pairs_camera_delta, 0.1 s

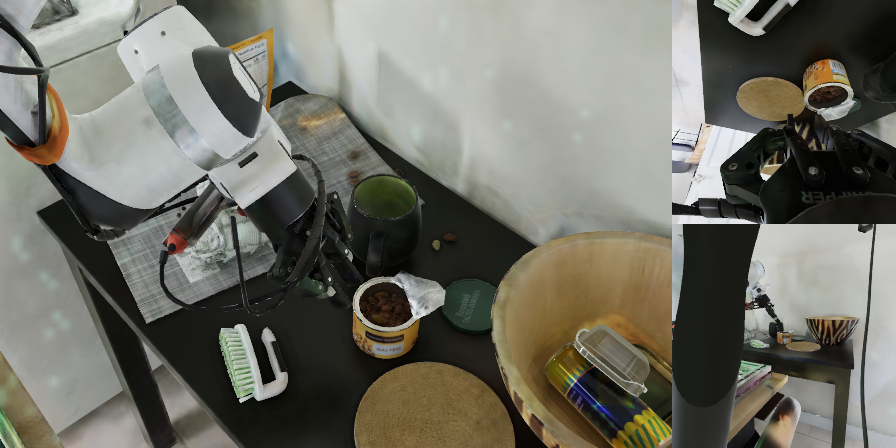R 10 72 779, 53 74 41, 38 -64 67, 34. Camera 745, 0 -69 -72

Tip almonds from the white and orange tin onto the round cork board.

position x=+12 y=+7 z=+11 rotation rx=+0.2 ry=+3.8 rz=+0.7
